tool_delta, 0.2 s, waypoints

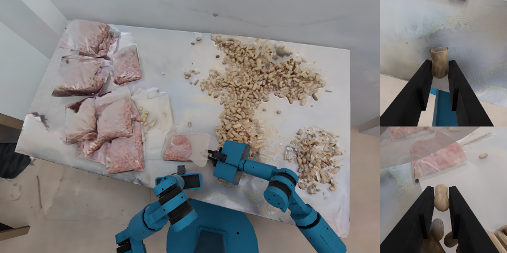R -31 718 119, -78 53 34, 40 1 92, 17. L -119 705 15, -1 100 6, 99 0 10, 18. Camera 751, -14 94 32, 99 14 0

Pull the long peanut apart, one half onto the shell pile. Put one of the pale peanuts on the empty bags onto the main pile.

R502502500502496498498 L500499509502497454497
